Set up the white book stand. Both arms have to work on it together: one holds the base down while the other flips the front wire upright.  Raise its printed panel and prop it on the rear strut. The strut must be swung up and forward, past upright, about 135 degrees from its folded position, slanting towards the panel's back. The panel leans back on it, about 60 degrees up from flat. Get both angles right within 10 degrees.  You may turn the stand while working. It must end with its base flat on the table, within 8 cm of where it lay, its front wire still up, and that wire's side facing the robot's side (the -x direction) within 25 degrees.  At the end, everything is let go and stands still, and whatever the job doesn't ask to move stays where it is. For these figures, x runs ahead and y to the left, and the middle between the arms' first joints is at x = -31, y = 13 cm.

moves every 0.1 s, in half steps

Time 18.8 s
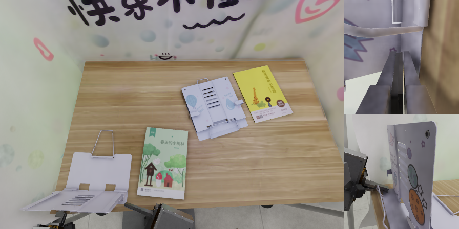C570 R477624227406498534534490593074e628627185 L426658235503531595499595469000e430594092

R553512568495496480480 L502504498
R538514596493494470492 L502504498
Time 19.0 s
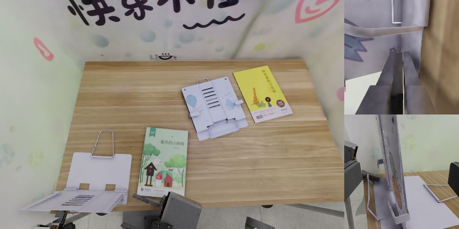C570 R482627235406508533532491594062e633623196 L426658235503531595499595469000e430594092

R523516611492492462500 L500504498
R495516616492490456469e473444653 L500504496
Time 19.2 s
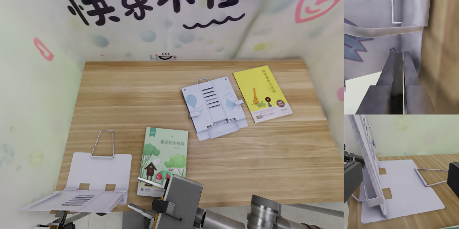C570 R484630246408525529527491596052e633617212 L426658235503531595499595469000e430594092

R475522615490488450469e431450641 L502504498
R455522606486488449487 L502504498
